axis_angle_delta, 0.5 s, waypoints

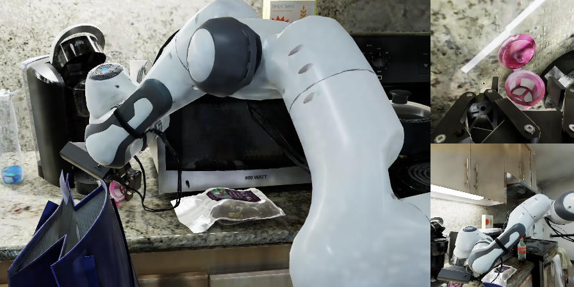R 797 184 27, 41 -10 -91, 74 61 27, 65. Camera -431 351 536, 90 -30 -31, -31 -95 1

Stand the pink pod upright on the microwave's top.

position: 0.1 0.1 0.0; rotation: -0.18 -0.83 0.53 1.9; gripper: 1.1
